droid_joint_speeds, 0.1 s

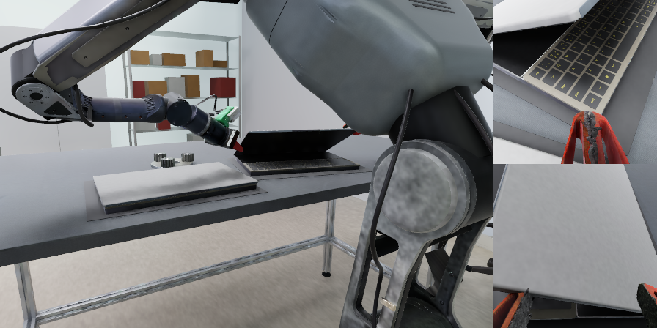R joints -9 84 -62 -89 27 28, 257 -382 120, 40 76 -51, 92 -31 25, 63. L joints 2 132 -47 64 30 -23, 285 30 85, 21 -83 -52, -97 -24 0, 0. Camera -509 451 254, 85 -48 -23, -49 -87 0

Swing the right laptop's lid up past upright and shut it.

[-0.01, -0.01, -0.01, -0.01, 0.02, 0.01, 0.35, 0.00, 0.00, 0.00, 0.00, 0.00, 0.00, 1.00]
